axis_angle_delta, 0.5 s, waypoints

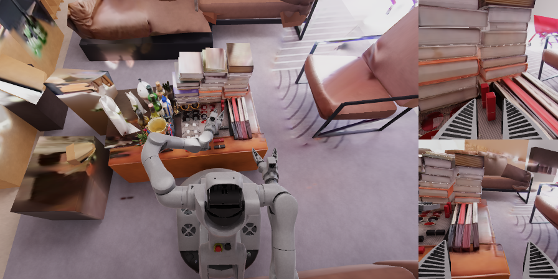R 342 -277 203, 93 -4 -36, -3 -100 4, 119. L 689 -30 112, 89 -32 -33, -34 -94 -1, 39. Camera -192 44 1383, 46 0 -89, -2 -100 -1

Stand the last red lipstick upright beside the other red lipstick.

done
